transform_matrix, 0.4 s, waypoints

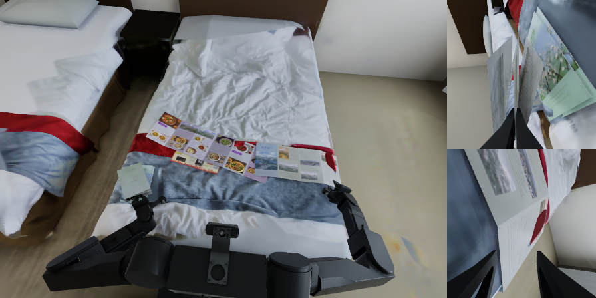R 510 -551 32, 89 13 -44, 46 -32 83, 42. L 325 412 87, 79 54 -30, -25 -16 -96, 1. Camera -101 -2 1152, 57 3 -82, 9 -100 3
right matrix: 0.032 0.459 0.888 0.510 0.940 -0.317 0.130 -0.551 0.341 0.830 -0.441 0.032; gripper: 0.042
left matrix: 0.565 -0.247 0.787 0.325 -0.825 -0.162 0.541 0.412 -0.006 -0.955 -0.295 0.087; gripper: 0.001

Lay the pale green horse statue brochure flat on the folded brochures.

right matrix: 0.032 0.459 0.888 0.510 0.939 -0.317 0.130 -0.551 0.341 0.830 -0.441 0.032
left matrix: 0.557 -0.317 0.768 0.344 -0.831 -0.222 0.511 0.419 0.009 -0.922 -0.386 0.061; gripper: 0.014
